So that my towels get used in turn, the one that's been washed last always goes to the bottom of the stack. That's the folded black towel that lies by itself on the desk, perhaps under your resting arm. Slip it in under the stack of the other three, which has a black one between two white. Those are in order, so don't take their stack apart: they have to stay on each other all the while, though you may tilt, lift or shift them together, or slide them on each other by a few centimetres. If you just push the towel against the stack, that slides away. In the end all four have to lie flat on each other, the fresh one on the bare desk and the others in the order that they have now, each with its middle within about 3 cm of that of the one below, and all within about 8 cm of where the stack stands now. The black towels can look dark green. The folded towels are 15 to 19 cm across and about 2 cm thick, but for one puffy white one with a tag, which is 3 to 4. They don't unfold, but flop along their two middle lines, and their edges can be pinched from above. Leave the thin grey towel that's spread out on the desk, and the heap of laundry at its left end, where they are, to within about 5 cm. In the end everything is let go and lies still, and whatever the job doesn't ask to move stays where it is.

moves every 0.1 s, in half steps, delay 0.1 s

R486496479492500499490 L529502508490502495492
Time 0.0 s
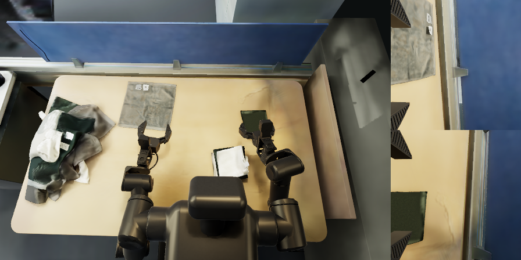C569 R570766364489559580599501513108e586759244 L450769366512527595599504487108e438759219

R473492458484500497490 L558504518479502492492
R465476461486500499492 L570488523483504489494e493514561
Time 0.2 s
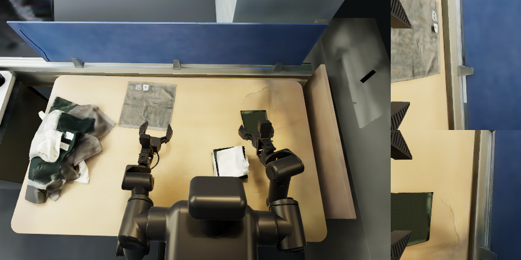C569 R568766361490562578599501513105e585759246 L453771367512534593599501487105e438760221

R478486450478502498486e568474553 L572488520483504487490e491512567
R473484436474502496490e574470554 L570496519479504490492
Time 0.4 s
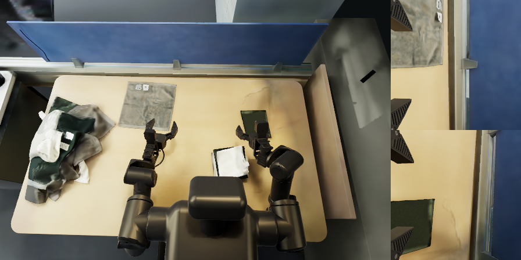C569 R565765359489564576599501513098e588758249 L460771369515540591599495486100e438762228

R471482432472502496492e588460549 L570492521481504489494
R468488422467500495487e630434546 L570490521481504489490
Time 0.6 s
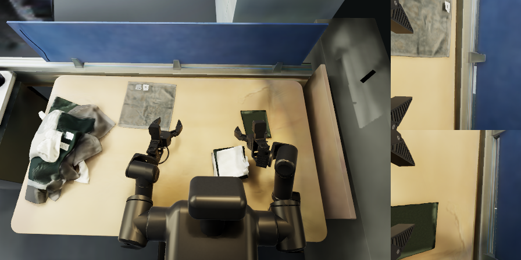C569 R562763356490567573599501513091e593756253 L467772370517547587598490485095e441763235

R470498418463500493490e666398549 L572492518479504490492e537504585
R476510428467500491492e650384550 L568492517481502489494e532500578
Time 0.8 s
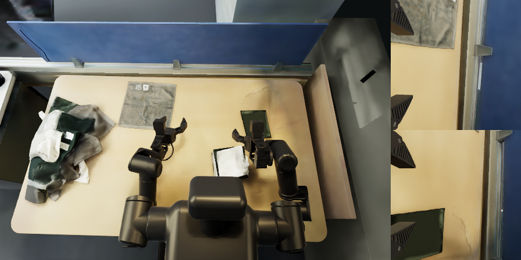C569 R557761349490574566599504512085e604750257 L474772371520553582598485485090e445764243

R477508442477498490487 L562496517481502489490
R472502446481496493489 L571498514477504488492
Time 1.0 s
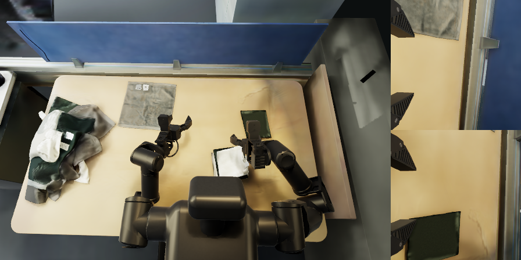C569 R555762342492581558599503511079e619739262 L481772373523558578597481486086e449764251

R472498454483498493492e555396560 L563494515479502490494
R472498456483498493487e537398567 L555498516479502492490
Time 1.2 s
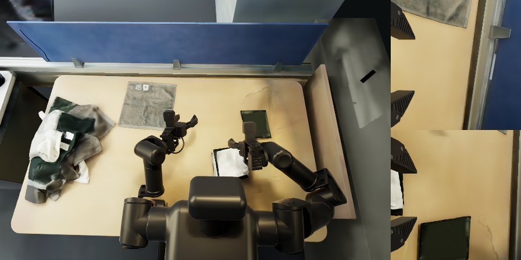C569 R551762336492585551599502511071e625729268 L489772373527564572596475486080e453763258

R472498452481498493490 L565504511477502490492
R473498458484498495492 L561504511479502492494
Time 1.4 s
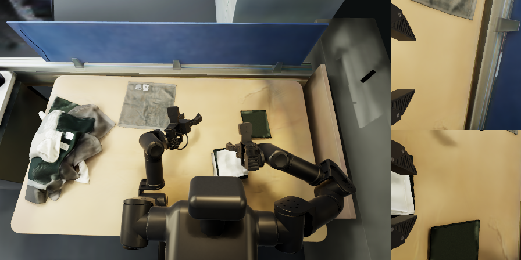C569 R548763331494589545599502511065e628719274 L495772374530568567595471488075e454761265

R473500460486498495487 L565504509479504490490
R470502454484500495489 L571502506477504488491
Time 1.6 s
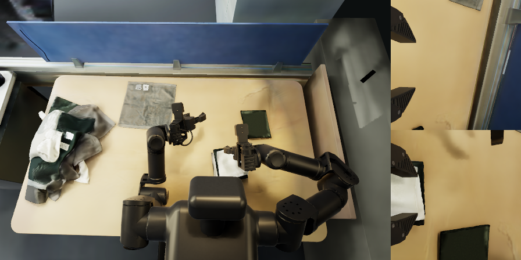C569 R545763326494592539599501511059e628713280 L501772375533572561594466490071e454759270

R470500456484498495492 L565504505479502490494e498478546
R468500456484498497488 L566504503479504492490e497476544
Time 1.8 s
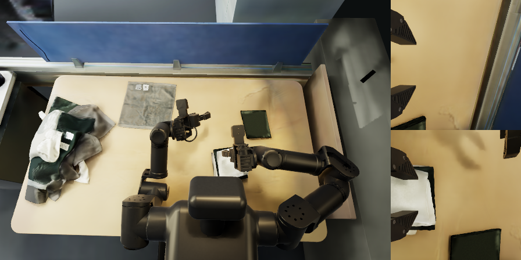C569 R542764321496595532599501510052e627707285 L509772376537575555592461492065e455757275

R466504453482498497490 L568506501475504492492
R468506454484498497492 L564502501479504492494
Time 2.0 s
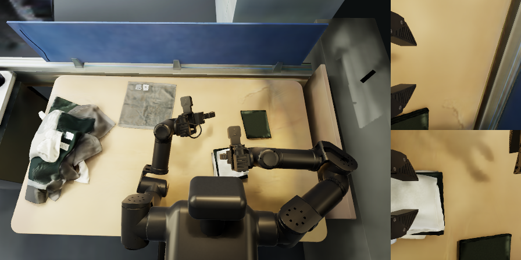C569 R539764316496597526599501510046e624704290 L515773375540578548590458494060e455755280

R468508456484498497487 L566502499479504490490e503474540
R466510451482498497489 L570504497475502490492e499470544
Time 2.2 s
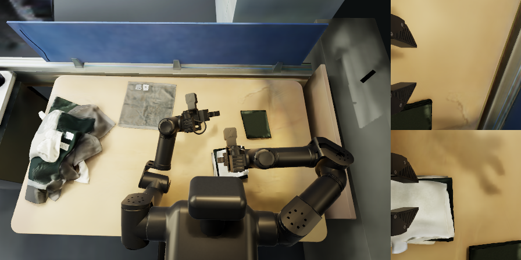C569 R536765312497598519599501511040e621702294 L522773375544580541588453497056e457752284

R470510456484500497492e463480537 L562504497479502494494
R470512456484500495488e461482535 L564504495479504492490
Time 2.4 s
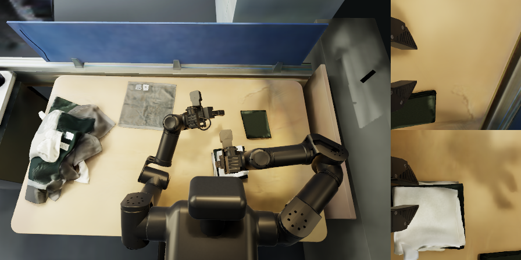C569 R532766306498599513599501511033e617701298 L529773375547582534587450501050e457749288

R468514454482498495490 L570502493475504490492e503462544
R468514456482498497492 L564502495479504492494
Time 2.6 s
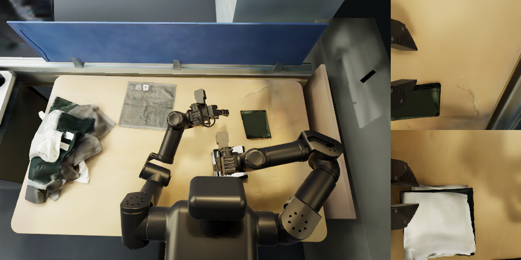C569 R529767302499600506599500511027e613699301 L536774374551582526584446504046e458746292

R482508477490500499500 L560504495481502493490
R494502494e491464513 L565504491477502490491
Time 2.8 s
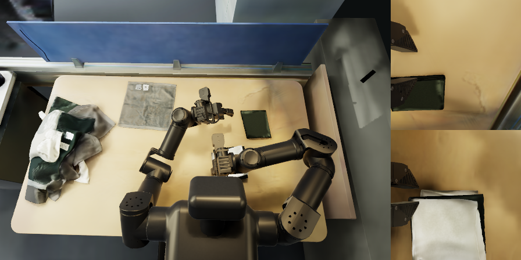C569 R526768298500600501599500511022e610700303 L543774374554582520583444507041e459742296

Re495450512 L560504491479504492494
R504498506 L532504497490502499500
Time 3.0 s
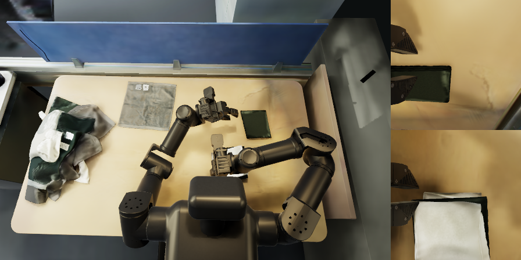C569 R526769297500600499599501511021e609697304 L550774372558581512580441511035e460739299

L526504498
Re494468506 L534500493e499484512
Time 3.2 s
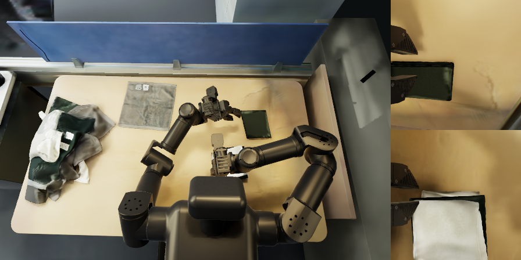C569 R526768298500600500599500511021e609694305 L553774372558581510580441513035e461736301

Re495456508 L529502492
R502498504 L520502496
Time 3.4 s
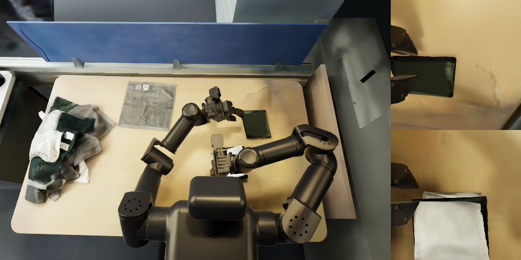C569 R526769297500600499599500511021e609693306 L556774371558581510580441513035e461734302

L520502496
L518500497e493484513
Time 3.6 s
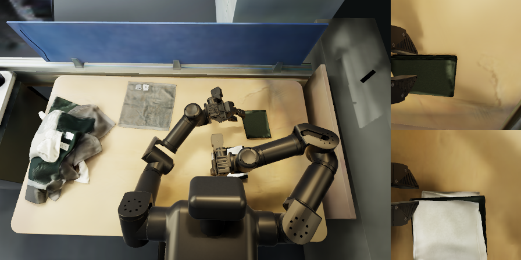C569 R526768298500600500599500511021e608691306 L558775371558581510580442513035e461733303

Re494466504 L516500497e491482515
Re494464504 L512502499
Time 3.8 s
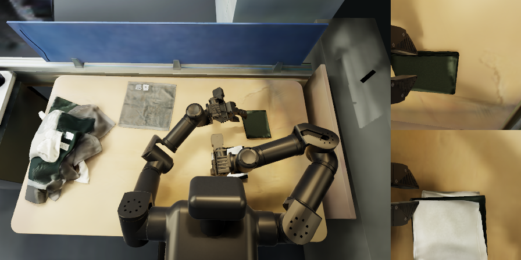C569 R526769297500600500599500511021e608690306 L560775371558581509580441513035e461732304

R502498504 L516500497
L512500497
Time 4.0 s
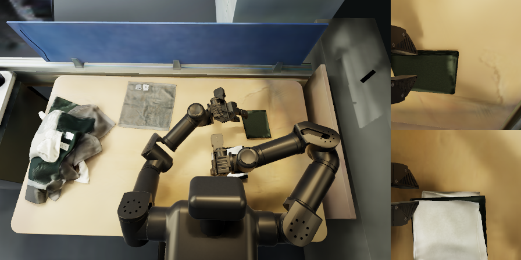C569 R526768297500600500599500511021e608687307 L561775370558581510580442512035e461731305

L506500500e491486511
Le489486511
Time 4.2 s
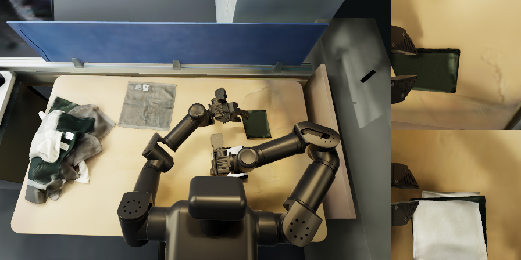C569 R526768297500600500599500511021e608687307 L562775370558581509580441513035e461731305

L496500502
hold
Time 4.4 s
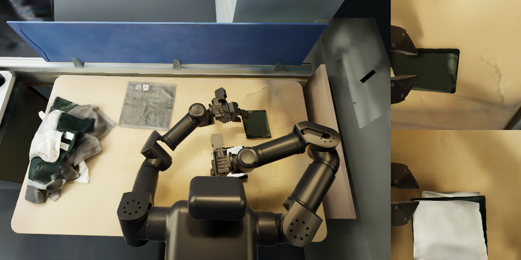C569 R526768297500600500599500511021e607687307 L562775370558581510580442513035e460729306

hold
hold
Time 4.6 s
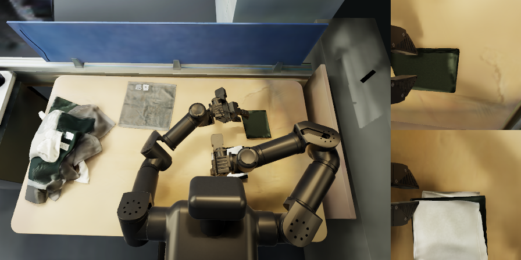C569 R526768297500600500599500511021e607686307 L562775370558581510580442512035e460729306

hold
hold
hold
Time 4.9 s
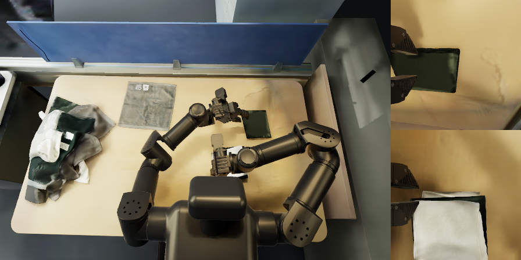C569 R526768297500600500599500511021e607686307 L562775370558581510580442512035e460729306

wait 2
L508528497
L514552495
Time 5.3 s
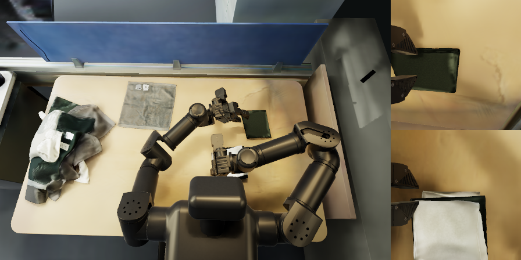C569 R526768297500600500599500511021e607686307 L563775370558581510580441512035e461729306

L511562489
L511552491
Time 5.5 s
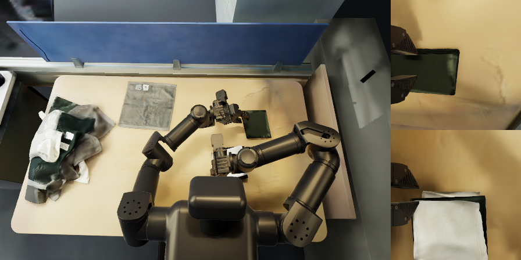C569 R526768297500600500599500511021e607686307 L564780370558581510580441512035e462730305

L512540495e507488508
L510532497e505484510
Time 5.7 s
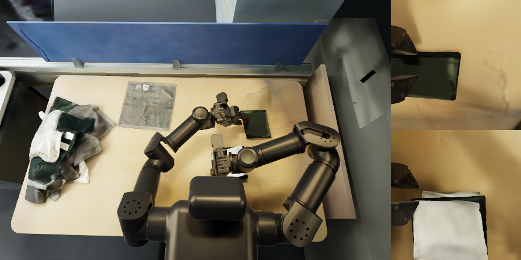C569 R526768297500600500599500511021e607686307 L566785369559580510579441513035e463730305

L500528504
L500516500
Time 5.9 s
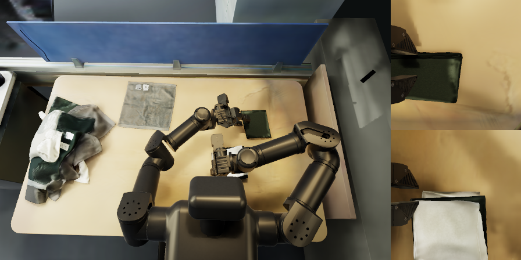C569 R526768297500600500599500511021e607686307 L566788369558581510580441512035e463728306

L504512500
L504514502
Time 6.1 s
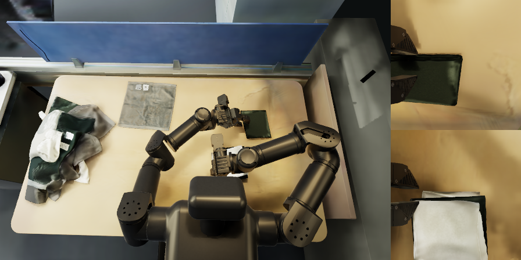C569 R526768297500600500599500511021e607686307 L567789369558581510580441513035e464728306

L502516502
L502514500
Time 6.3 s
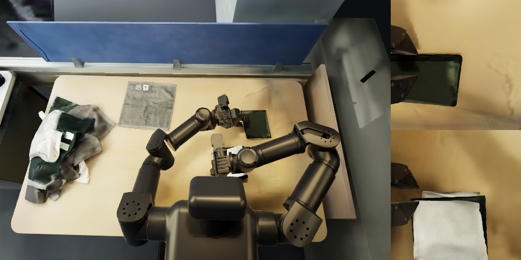C569 R526768297500600500599500511021e607686307 L567790370558581510580441513035e464727307

L500514500
L500514500
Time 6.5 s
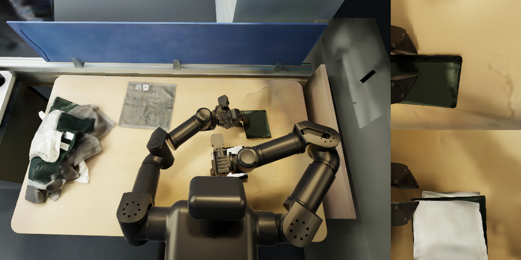C569 R526768297500600500599500511021e607686307 L567792370558581510580441512035e464726307

L500508500500500500466
L500504500500500500466
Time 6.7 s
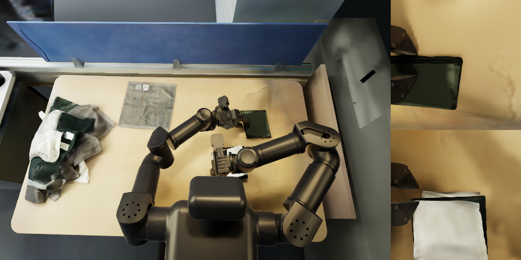C569 R526768297500600500599500511021e607686307 L568793369558581510580441513029e465725308

L500500500500500500476
L498502500500500500492
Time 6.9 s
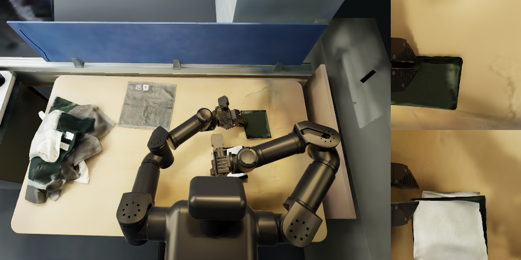C569 R526768297500600500599500511021e607686307 L568793370558581510580441512009e465725308

L498502500500500500492
L500502500500500500492
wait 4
R496504504502500494500 L472496498
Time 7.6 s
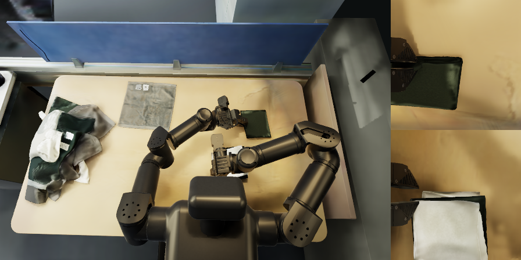C569 R526768297500600500599500511021e607686307 L568793370558581510580441513009e464725308

R493508509501500488500 L444492496
R489508511501500488500 L426496500
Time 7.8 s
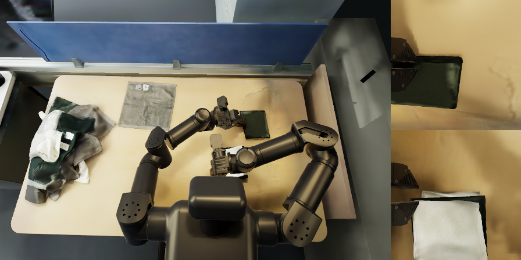C569 R525769298503600500599497511021e605686308 L564792369558581510580441512009e460726308

R489508513501500488500 L431496495
R491510511501500486500e449482520 L431498493500500496492
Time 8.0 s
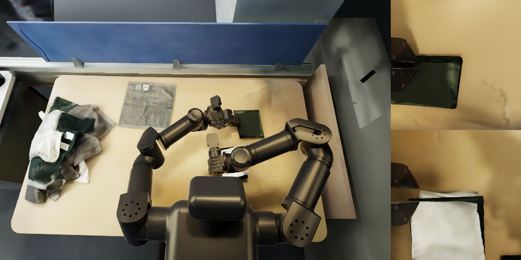C569 R524770299507600501599493511021e600686310 L556792370558581510580441512009e452727307

R493506509501502492500e463478515 L458498495
R493504513503500492500 L458500495
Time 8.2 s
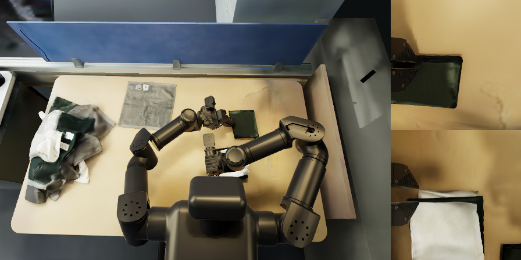C569 R523770299511599500599489511021e596685312 L549792369559580510579441512009e446729307

R491508513503500486500 L445496492
R487510513503500484500 L424502498
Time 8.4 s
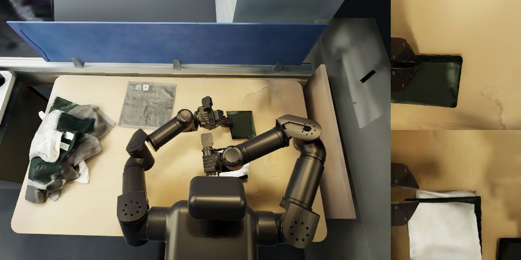C569 R523771300515599502598485511021e592683313 L545792368559580510579440512009e442729306

R491506509501500490500 L454498498
R492506507501502492500 L458498495500500498492
